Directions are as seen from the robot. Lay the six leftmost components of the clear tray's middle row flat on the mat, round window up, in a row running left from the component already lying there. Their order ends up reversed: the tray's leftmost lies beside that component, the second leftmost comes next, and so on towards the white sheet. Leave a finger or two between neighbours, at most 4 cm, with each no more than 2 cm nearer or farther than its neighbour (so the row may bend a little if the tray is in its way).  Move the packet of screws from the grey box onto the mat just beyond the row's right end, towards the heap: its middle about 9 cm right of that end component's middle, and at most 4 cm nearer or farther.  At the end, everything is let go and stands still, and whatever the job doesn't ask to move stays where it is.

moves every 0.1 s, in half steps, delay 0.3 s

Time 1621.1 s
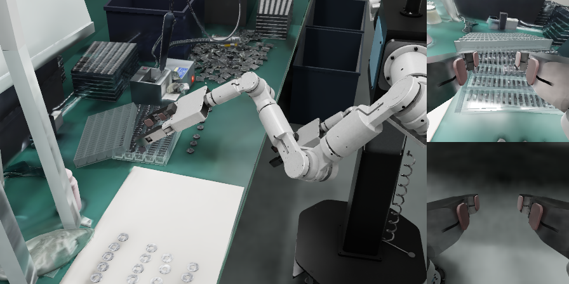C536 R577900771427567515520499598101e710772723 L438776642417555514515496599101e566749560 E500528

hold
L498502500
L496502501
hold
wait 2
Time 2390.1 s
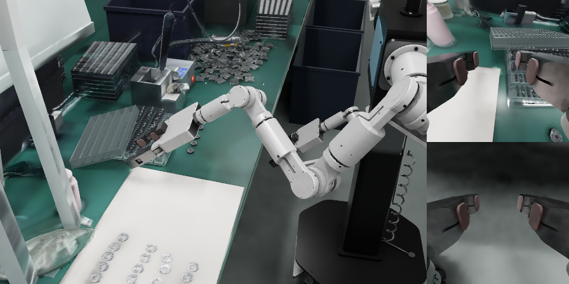C536 R576900771427567515520499598101e710772723 L434777613423561517519496598101e570754545 E500528

L498502498
L496504499
L496504501
hold
L496500501
L496500499
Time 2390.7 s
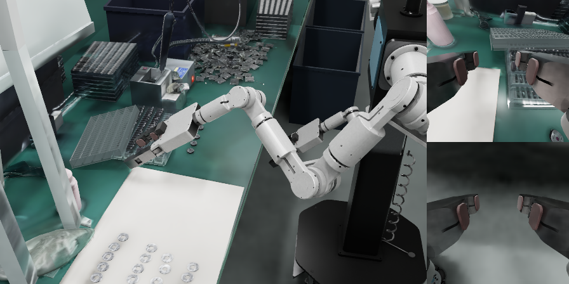C536 R576900771427567515520499598101e710772723 L434777613422560517519496598101e569754545 E500528

L496502499
L496502501
L496502501
L496502501
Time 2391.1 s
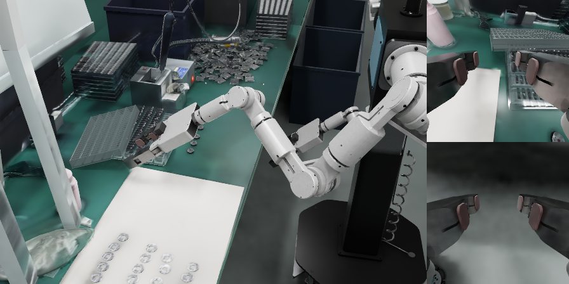C536 R576900771427567515520499598101e710772723 L433777613422560517519496598101e569754545 E500528

L496502501
L496504501
L498504500
hold
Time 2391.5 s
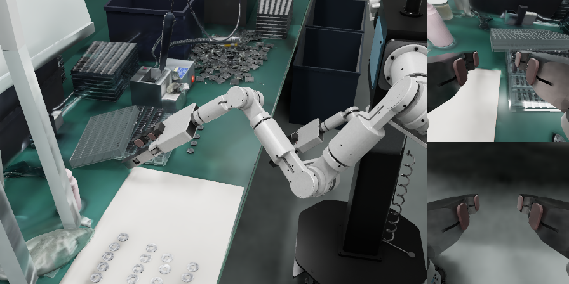C536 R576900771427567515520499598101e710772723 L432777613422560517519497598101e569754545 E500528

hold
hold
hold
hold
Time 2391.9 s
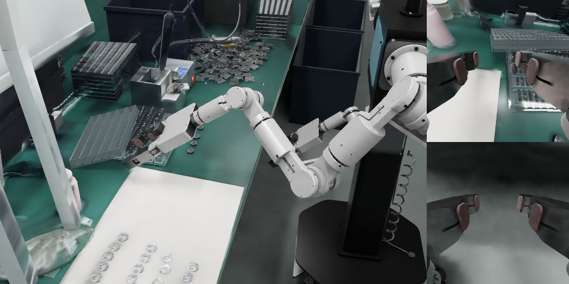C536 R576900770427567515519499598101e709772723 L432778613422560517519496598101e569754545 E500528

L502498498
L504496497
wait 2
L498502500
L496504501
L498504500
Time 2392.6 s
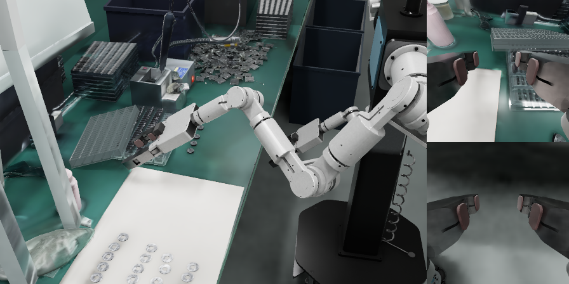C536 R576900770427567515520499598101e709772723 L432778613422561517519496598101e569754545 E500528

L498502500
hold
L502498500
L504496499
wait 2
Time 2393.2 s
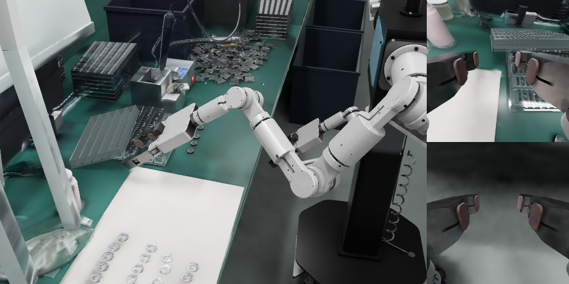C536 R576900770427567515519499598101e709772723 L432778613422560517519496598101e569754545 E500528

L498502500
L496504501
L496504501
hold
hold
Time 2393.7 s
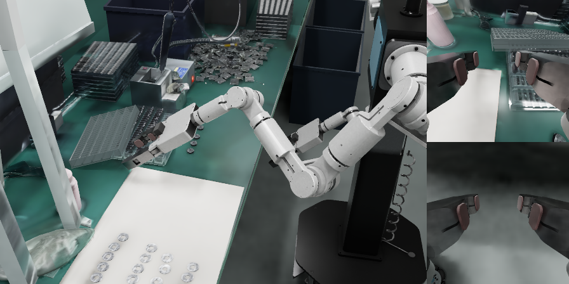C536 R576900770427567515520499598101e709772723 L432778613422560517519496598101e569754545 E500528

L502498500
L504496499
hold
hold
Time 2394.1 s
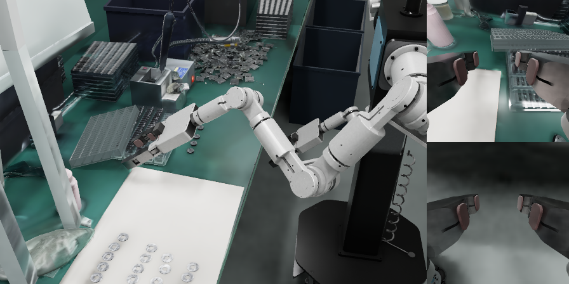C536 R576900770427567515519499598101e709772723 L432778613422560517519496598101e569754545 E500528

L498504500
L496504501
hold
hold
hold
